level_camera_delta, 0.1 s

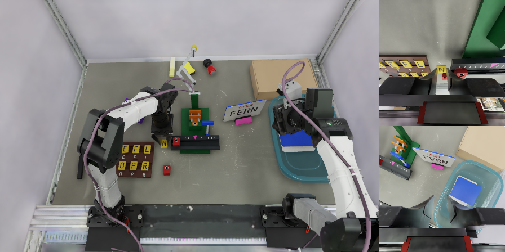R 277 759 436, -31 70 64, 90 0 43, 39. L -133 908 448, 1 100 1, 100 -1 -1, 26. Camera 959, -3 87 49, 100 4 0

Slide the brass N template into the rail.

R500500500500500500501 L500498499500500501489
